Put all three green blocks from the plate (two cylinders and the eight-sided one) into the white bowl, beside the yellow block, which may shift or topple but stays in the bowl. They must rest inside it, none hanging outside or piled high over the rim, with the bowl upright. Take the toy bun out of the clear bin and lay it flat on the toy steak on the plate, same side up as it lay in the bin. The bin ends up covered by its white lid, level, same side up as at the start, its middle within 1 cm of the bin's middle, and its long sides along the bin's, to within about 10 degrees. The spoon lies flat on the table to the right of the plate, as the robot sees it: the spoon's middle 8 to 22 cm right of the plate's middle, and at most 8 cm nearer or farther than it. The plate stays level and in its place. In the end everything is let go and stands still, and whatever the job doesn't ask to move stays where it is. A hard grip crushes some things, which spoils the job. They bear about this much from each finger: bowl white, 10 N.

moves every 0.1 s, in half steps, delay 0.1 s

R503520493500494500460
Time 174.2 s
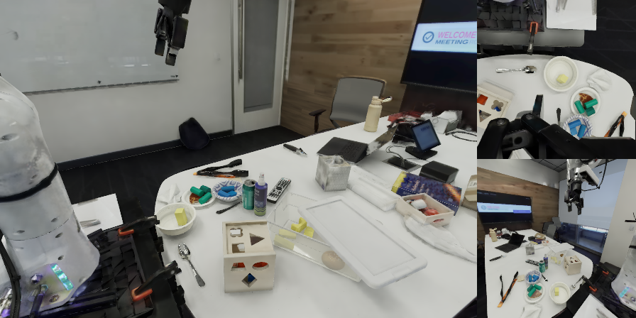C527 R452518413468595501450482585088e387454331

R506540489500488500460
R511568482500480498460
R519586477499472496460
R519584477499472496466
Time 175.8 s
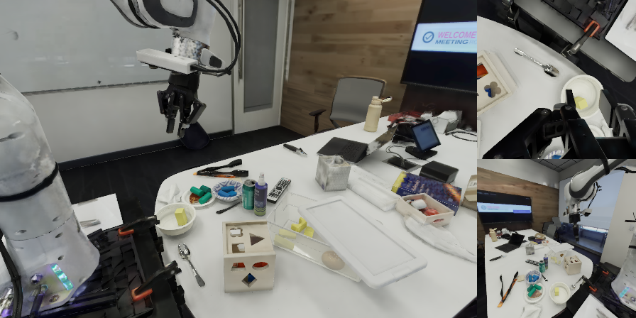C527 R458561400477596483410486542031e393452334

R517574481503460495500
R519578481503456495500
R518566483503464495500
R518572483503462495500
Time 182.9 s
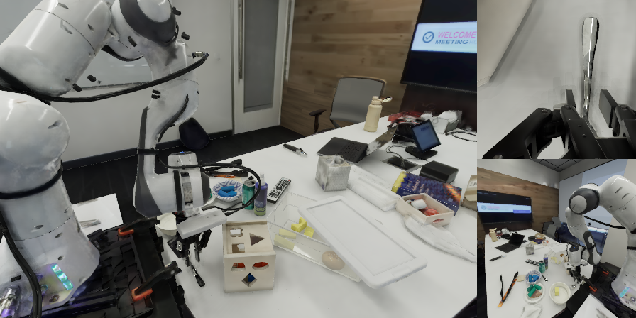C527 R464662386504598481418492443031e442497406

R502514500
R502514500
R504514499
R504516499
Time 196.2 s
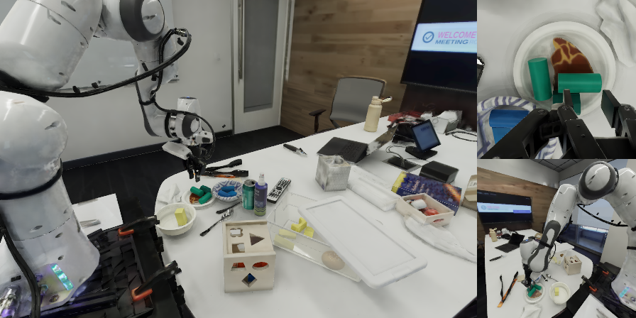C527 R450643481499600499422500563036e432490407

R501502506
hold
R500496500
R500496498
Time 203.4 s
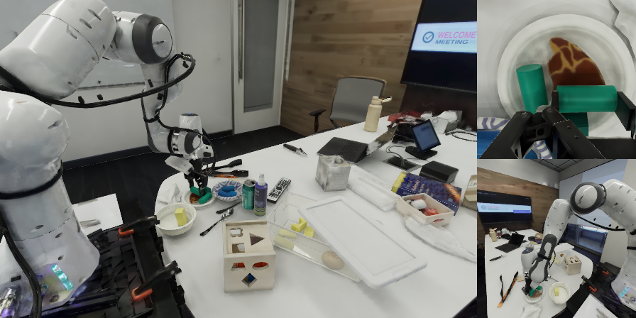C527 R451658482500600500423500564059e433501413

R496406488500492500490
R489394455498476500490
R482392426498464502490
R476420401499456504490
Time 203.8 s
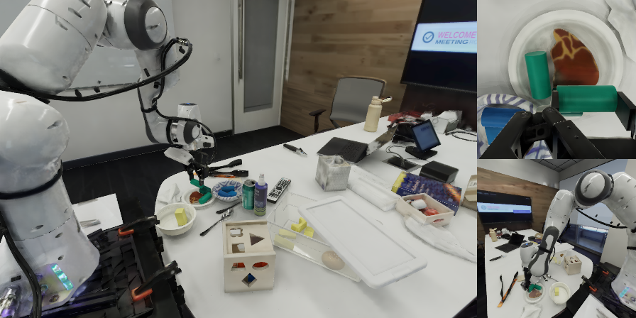C527 R452647482502600501420501560059e432493409

R476448386499454504490
R479472406499462504490
R476486413503460504490
R475492417505456503490
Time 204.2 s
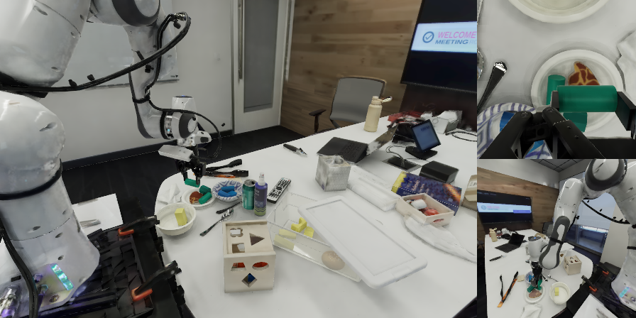C527 R450639467501600498410502543059e433482400

R478494437505464503490
R479492432505462503490
R481490430507458503490
R483490444506466501490
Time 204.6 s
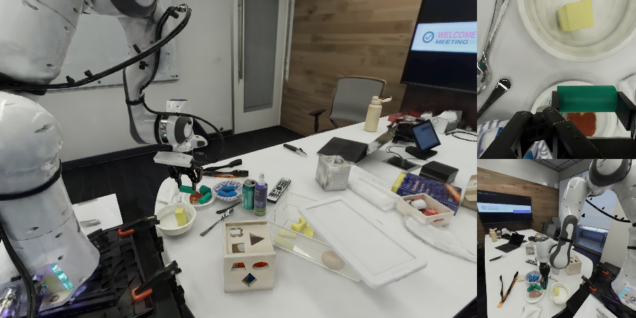C527 R447640454500600497403501526059e434478396

R484490436506464501490
R485490430506462501490
R488490439506464501490
R491494431506466501490
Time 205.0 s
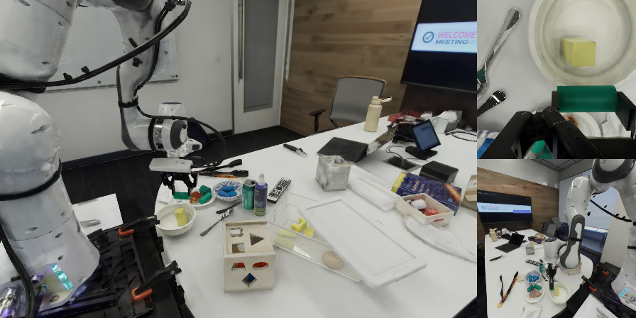C527 R444640443500600497400500509059e434475393

R490496427506466501490
R490498423506466501490
R490522435506472501490
R492542451506480499490
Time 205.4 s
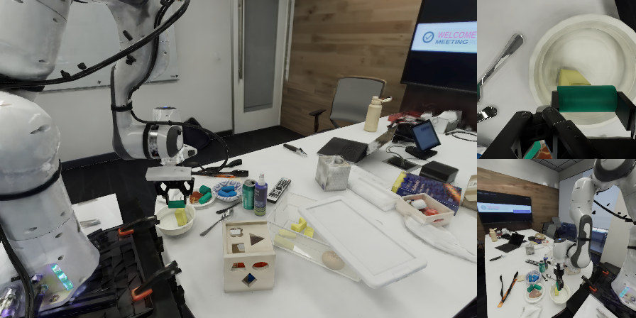C527 R442641431499600498400499494059e434474391

R493556467506484499490
R494552485504488499490
R498556500504490501490
R504554510504492499490
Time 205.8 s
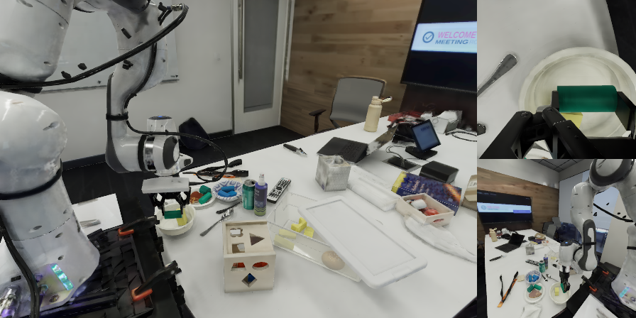C527 R440646423500600498401499489059e432477395

R511554517504494499490
R513552518504494499490
R511548520504494499490
R511540520506496499490
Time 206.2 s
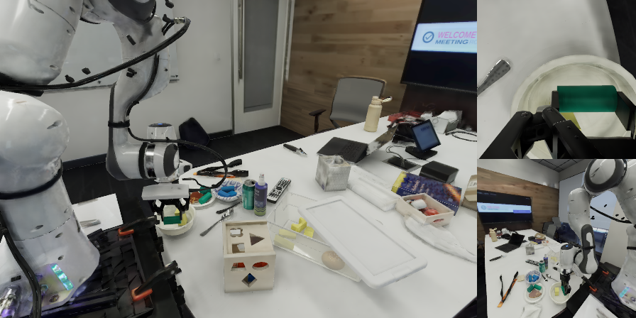C527 R440651422499600498401499488059e433481400

R511536520506496497490
R511534519506496497490
R511536519504496497490
R511536519
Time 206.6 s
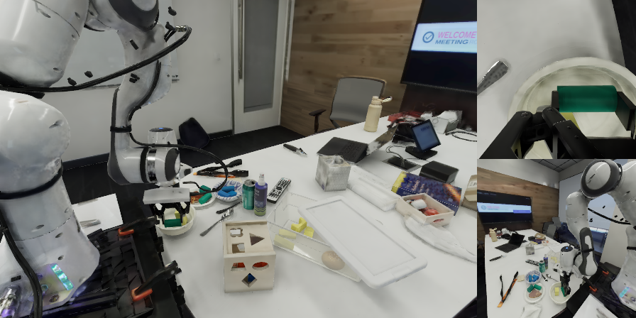C527 R440654422499600498401499487059e433484403

R511534519
R511528519
R511522519
R511518519
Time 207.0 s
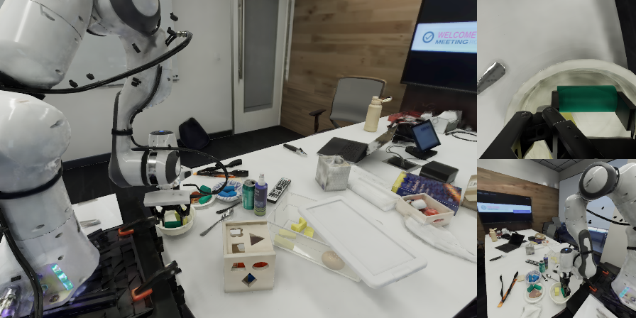C527 R440656422499600498401499486059e433487404

R511516519
R510516515
R506512509
R503508504
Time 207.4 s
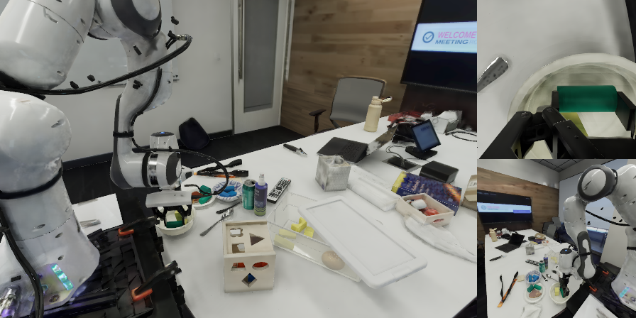C527 R441658424500600499401500486059e432489406

hold
hold
R500496500
R500496500
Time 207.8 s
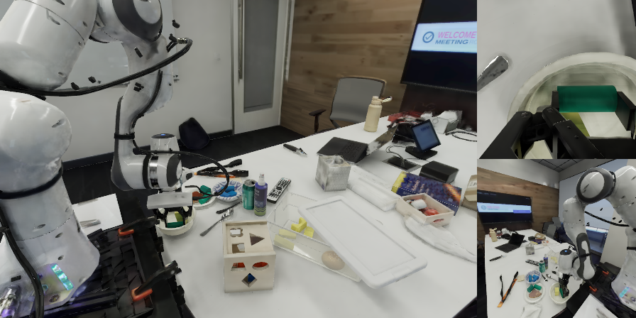C527 R441659425500600500401500485059e432490407

R500496500
R500496500
R500496500
R500496500
R500496500
R500496500
R500496500
R500496500
R500496500
R500496498
R500496498
R500496498
R499498496
R499498496
R499500494
R499500494
R499498496
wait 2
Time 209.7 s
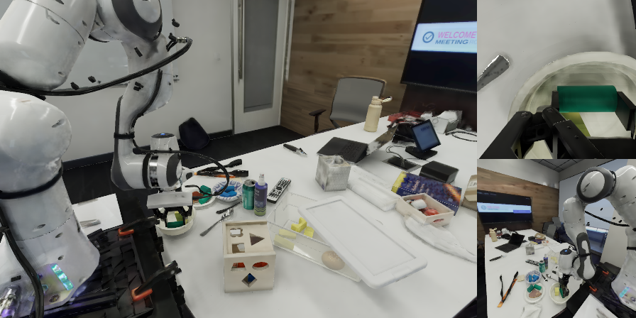C527 R441658425500600500401500485059e432490406

hold
hold
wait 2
R498502500500500500514
R498502500500500500510
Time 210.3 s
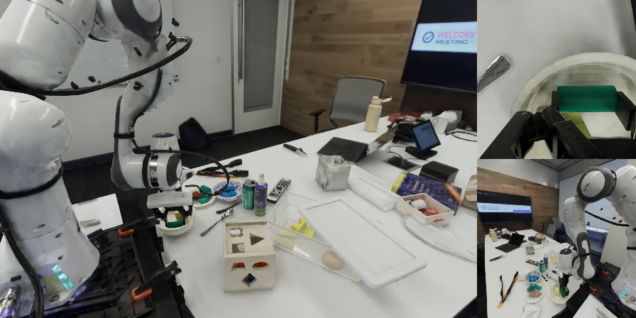C527 R442658425500600500401500486059e433489406

R498502500500500500510
hold
hold
hold
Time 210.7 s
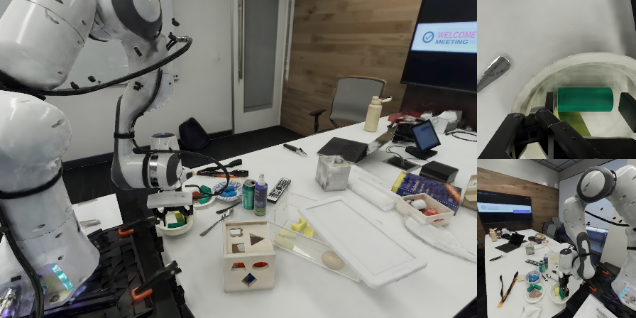C527 R442658425500600500401500486069e432489406

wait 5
R500482500
R500462500
R501428506
R504398510
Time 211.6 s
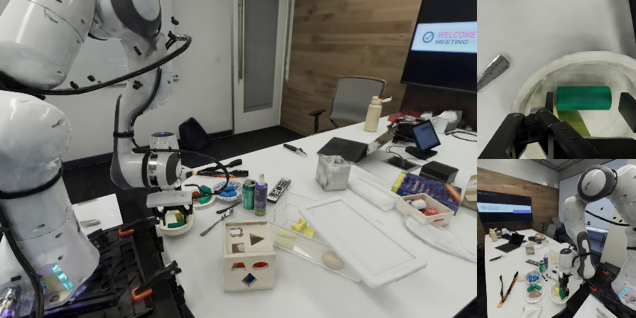C527 R441657425500600500401500486069e432487405

R514400534500508500500
R525414553502514500500
R531434566502518500500
R532464576500526500500
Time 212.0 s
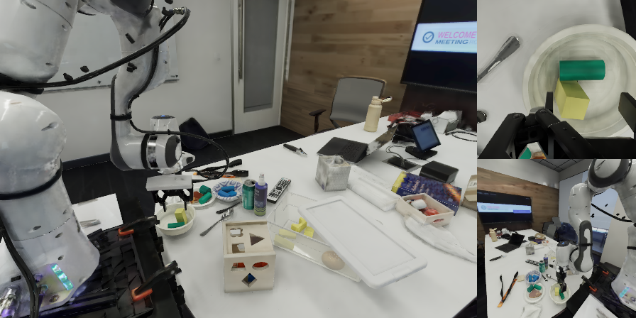C527 R442644431500600500401500489069e433477395

R532486588500532500500
R531500592500536500500
R529510597500540502500
R530518601500542502500
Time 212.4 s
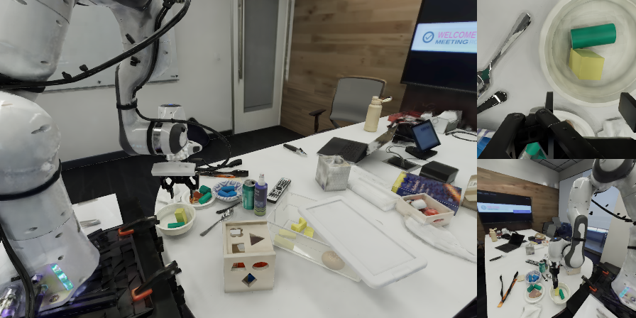C527 R446639442501600500400501503069e434475392

R528524589500538502500
R531528590500540502500
R531528594500542502500
R528526587498538502500
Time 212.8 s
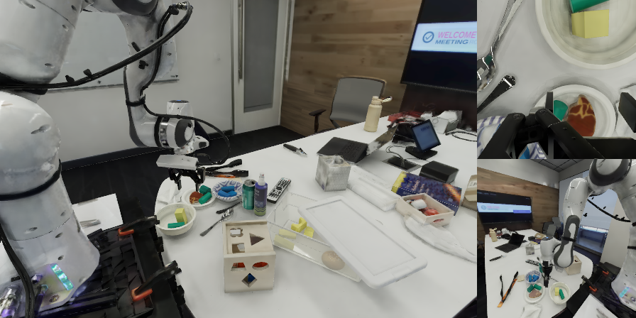C527 R450639454500600501402500521069e435478395

R527526593498538500500
R528526597498538500500
R527526595500538500500
R529528591500534500500
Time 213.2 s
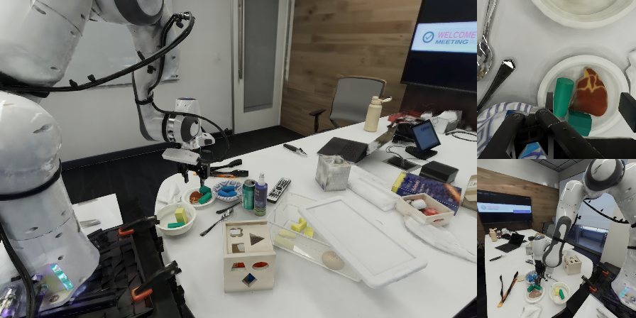C527 R453640466500600500407499538069e436483399

R527528581500528500500
R527528569498524498500
R526526559498522498500
R524524547498518498500
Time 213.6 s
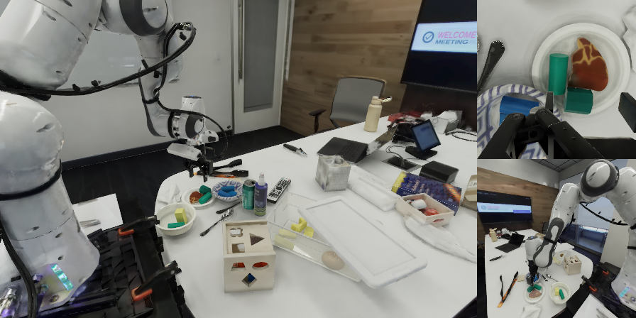C527 R456641477499600501413499549069e436487403

R522524539498514498500
R521522533498512498500
R521522531500512498500
R519520529499512496500
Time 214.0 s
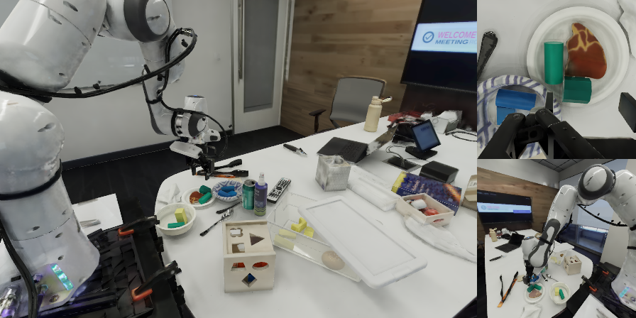C527 R457641481499600501415498553069e436490405

R519520527497512496500
R519520527497510496500
R518520523498508498500
R517520518498508498500
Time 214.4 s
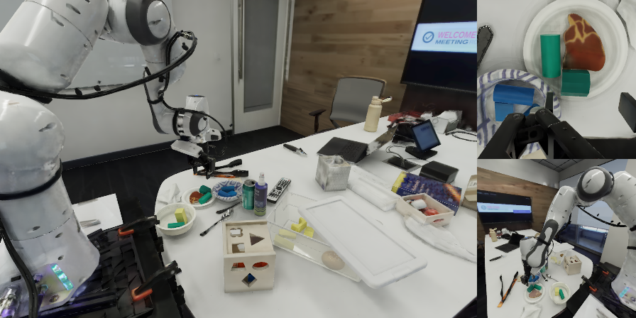C527 R458642484499600501417499555069e436492406

R516520512498506498500
R513518508499506496500
R513518506499506496500
R513516506499506496500
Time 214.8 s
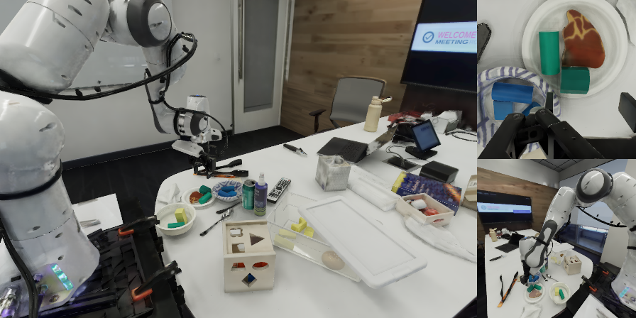C527 R458642485499600501417499556069e436493407

R511514508
R507512507
R505506505
R503502504
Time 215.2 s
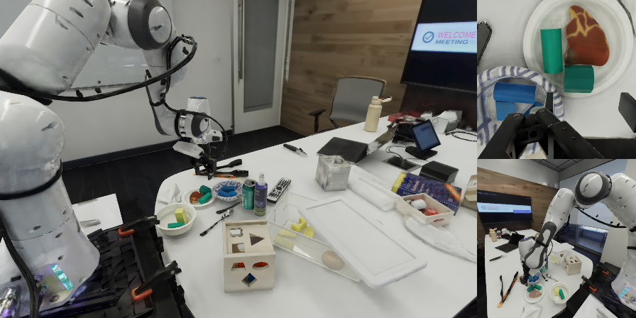C527 R459644486500600500418500558069e436494408

hold
hold
hold
hold
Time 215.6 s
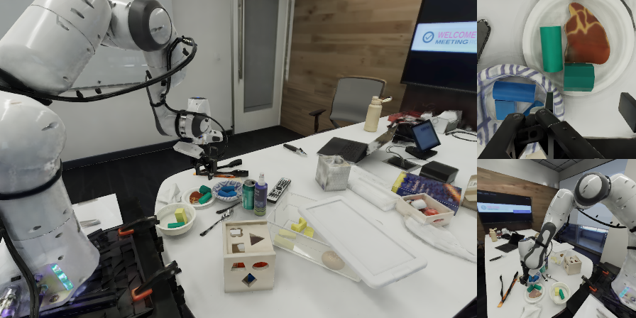C527 R460644486500600500418500558069e436495408

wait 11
R500502498500514500484
R498506498500530500484
R498510498500542500487
R496514499500548502500
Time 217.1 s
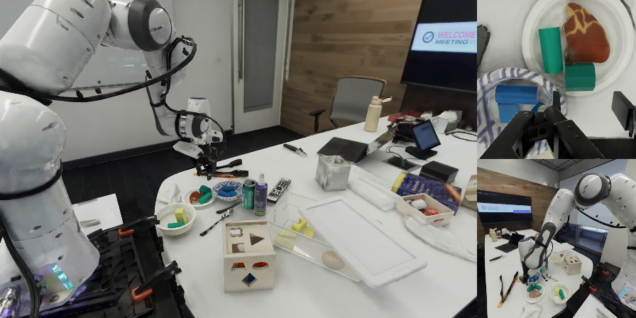C527 R460644486501600500423500564055e435495408

R494514501500550502500
R494516501500552502500
R496518503500554500500
R496520503502554500500
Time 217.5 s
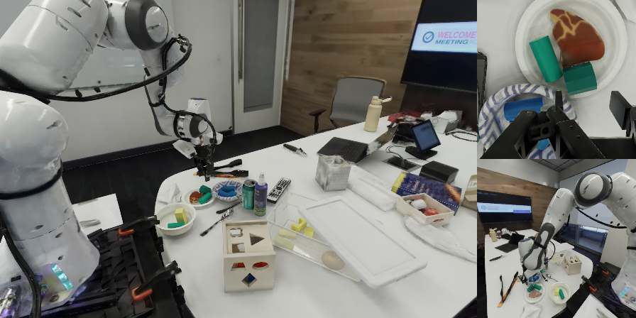C527 R460645486500600500442500581053e433495410

R497522505502552500500
R495522505502552500500
R497522505500552500500
R497520505500554500500
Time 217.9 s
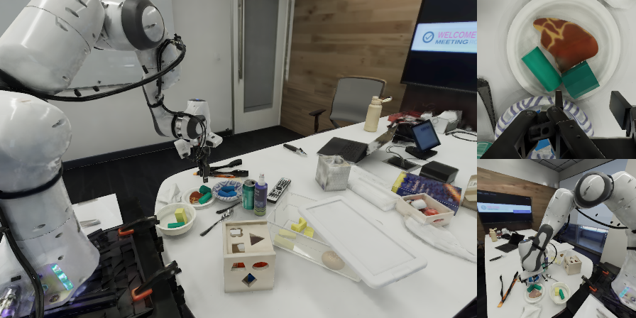C527 R460646486501600500465500594053e430496411

R497520507500554502500
R497522507500554502500
R499522508500552502500
R500524510500552500500
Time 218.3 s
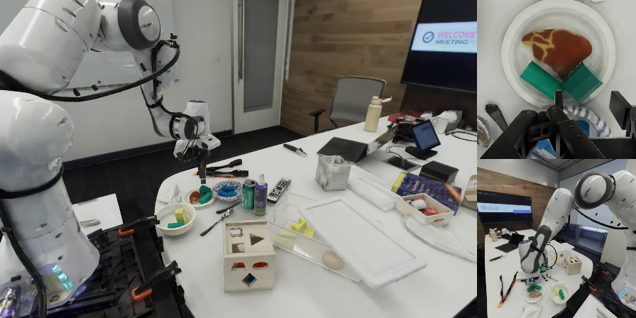C527 R459647486500600499492501600053e427496413

R500524510500552500500
R500524512502552500500
R500524512502552500500
R500524512500554500500
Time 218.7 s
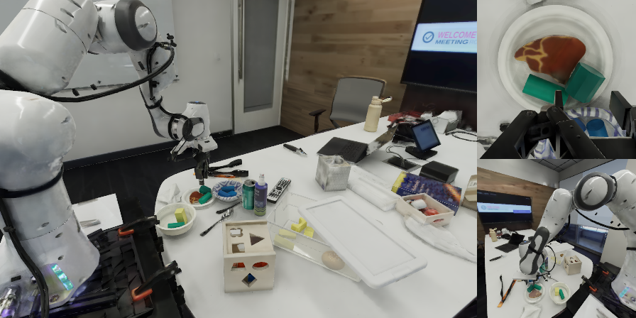C527 R459649486501600499518500598053e425497414

R500526512500554500500
R500526512500552502500
R498528512500550502500
R500530510500548502500
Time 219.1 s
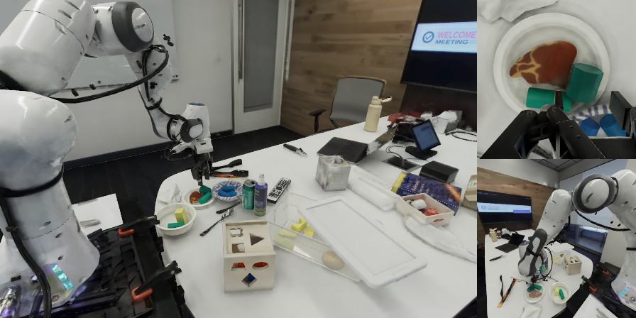C527 R460650486501600500543500590053e422499415

R500538510500534502500
R498544511498520502500
R498546511500510502500
R500540510500506500500
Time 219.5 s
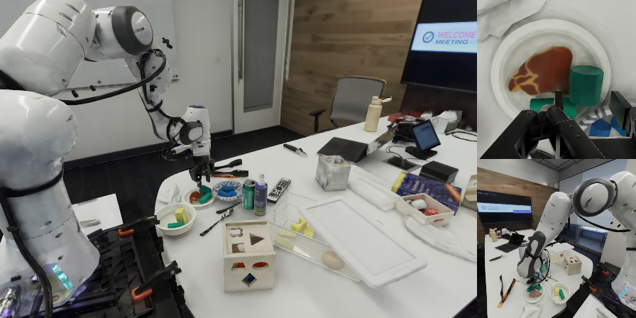C527 R460653486501600500557500582053e421501417

R500536512
R498534512
R498534512
R498536512
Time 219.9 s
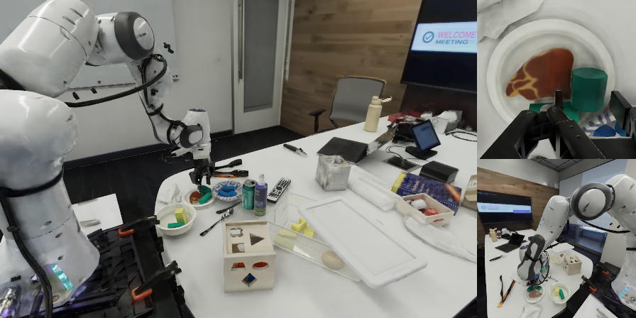C527 R460656486501600499558500581053e421504418

R498536512
R498532512
R498526512
R498520512
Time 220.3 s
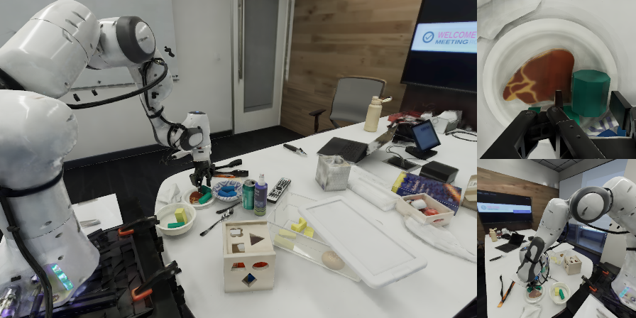C527 R460659486502600499558500581053e421506418

R496518513
R496516511
R497514509
R497512505
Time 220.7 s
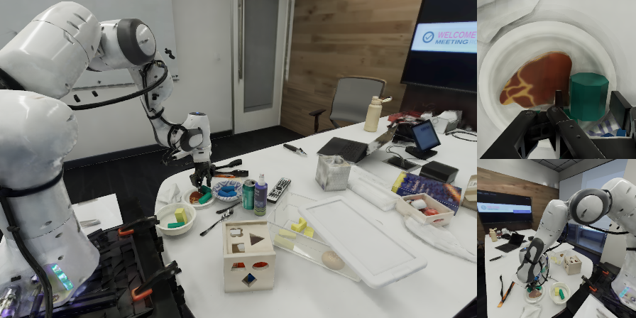C527 R460660487501600500559500581053e421507419

R499506504
hold
hold
hold
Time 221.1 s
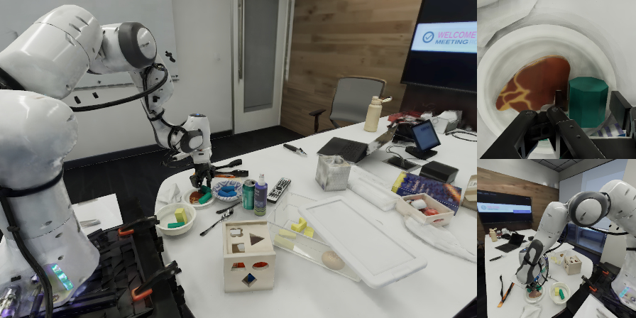C527 R460661488501600500559499581053e421509420

hold
R497498496
R497498496
R499498496
R497498496
R497498496
R499498496
R499498496
R497498496
R497498496
R499498496
R499498496
R498498498
R500498498
hold
R500496498500500502460
R500496500500500502460
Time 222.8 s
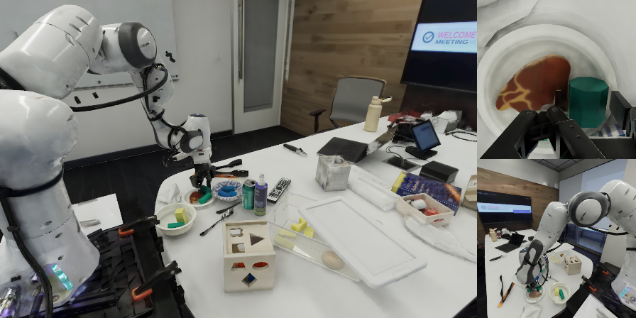C527 R460661488501600500559500581051e421509420

R500496500500500502460
R498496500500500502460
R498498498500500502463
R498498498500500500463
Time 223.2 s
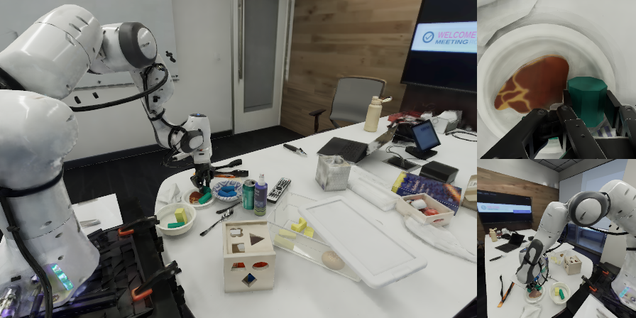C527 R460661488501600500559500581037e421509419

R498498498498500500463
hold
hold
hold
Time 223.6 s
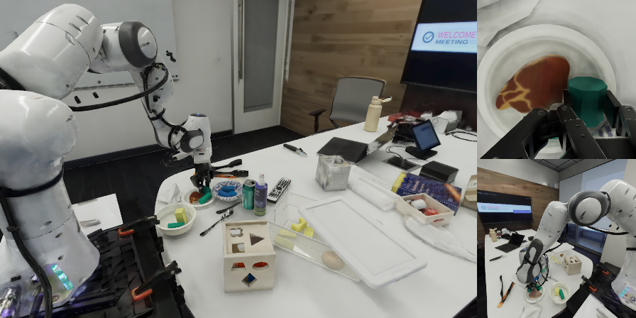C527 R460661487500600500559500581037e421508419

hold
R500480500
R502458502
R500422498
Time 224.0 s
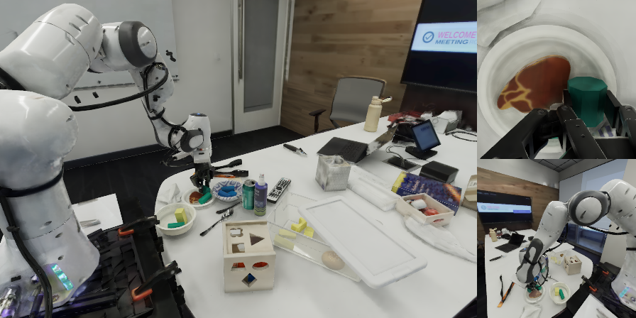C527 R460660488500600500559500581037e421507419

R498392490500498498490
R482382452500492498490
R464384417497488496490
R455420394497486496490
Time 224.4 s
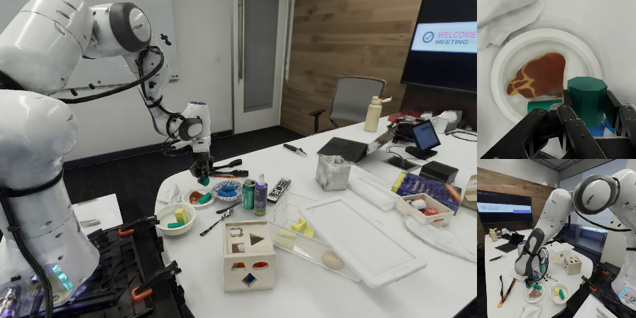C527 R458647487499600501558500582037e420497415

R452450386497486496490
R456476391499486494490
R471490418501488494490
R470494426503488493490
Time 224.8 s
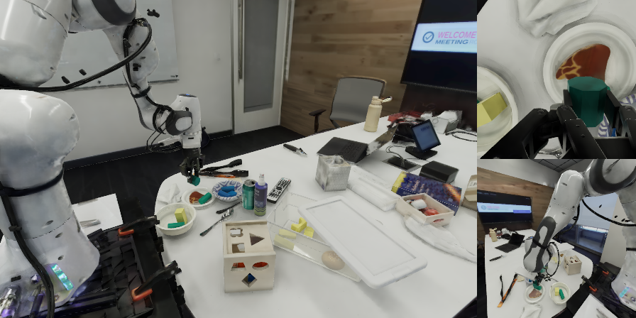C527 R450639472498600498553503585037e416484408

R468494428505488493490
R465492422505488495490
R472490440505490495490
R472488438505490495490
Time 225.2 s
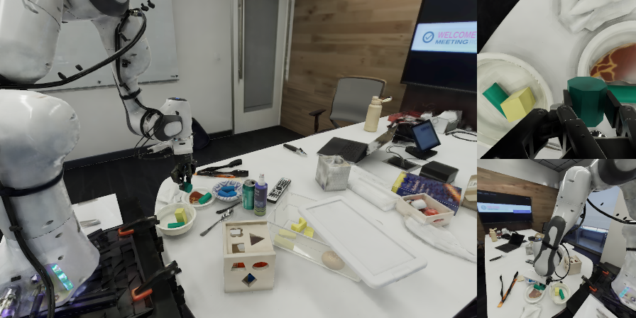C527 R445640460498600497548503588037e415479404

R470488436505492495490
R466490428505490495490
R472490440506492497490
R473502442506494497490
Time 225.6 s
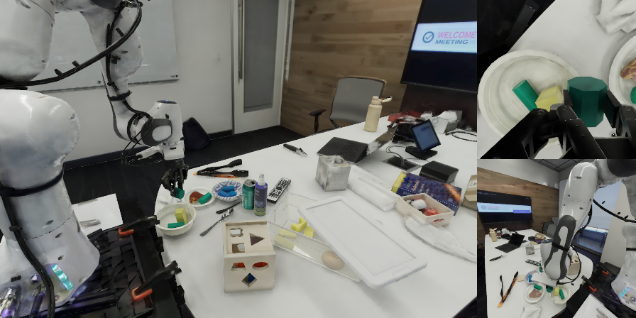C527 R439640449499600497544503590037e414476401

R473516444508496497490
R475526443508498497490
R485524458506498497490
R497534478506500497490
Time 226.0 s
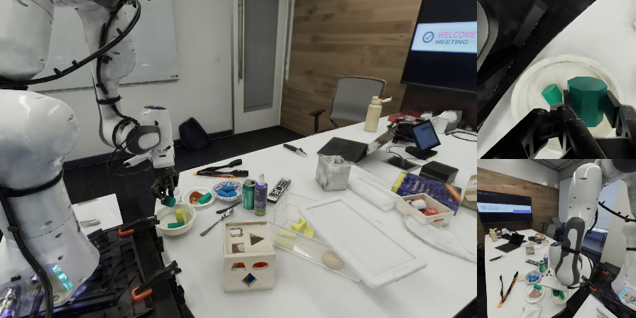C527 R432642438499600497541503591037e415474400

R508544497505500495490
R511552506505500495490
R511556508505502495490
R510552513506502497490
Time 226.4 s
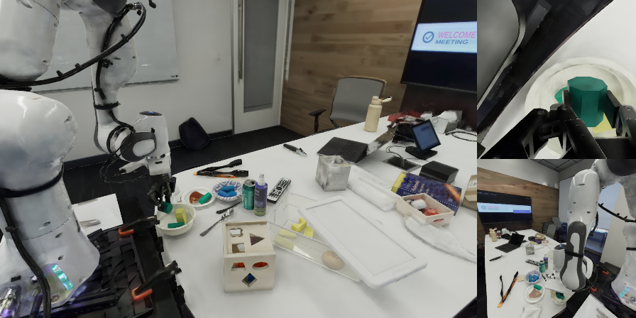C527 R431645434499600498540503591037e417476401

R511542519
R514538522
R516534524
R514534524506500497490
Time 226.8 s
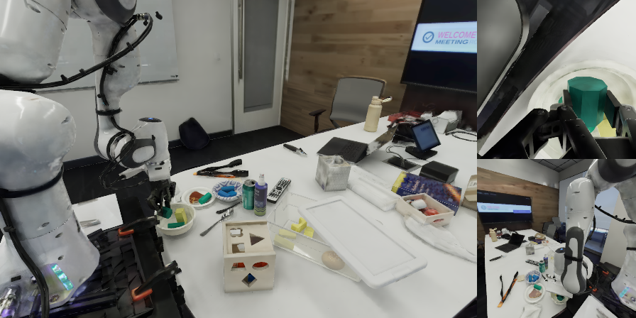C527 R431650433499600498541503591037e419480404

R514536522
R514538522
R514534522503502495490
R514528522503502495490
